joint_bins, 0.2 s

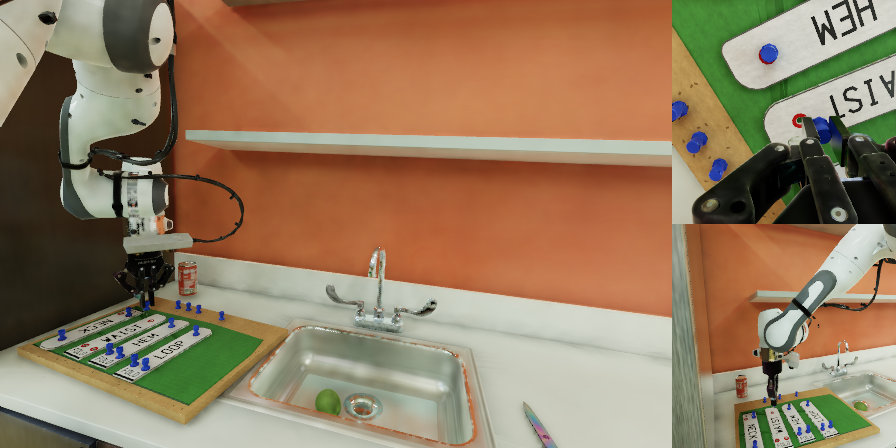R joints 3 29 27 -115 -19 138 -24, 526 287 193, -2 -2 -100, -89 45 1, 12. Camera -78 -368 532, 95 28 -16, 29 -96 5

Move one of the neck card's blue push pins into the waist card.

130 131 126 130 126 128 129 1
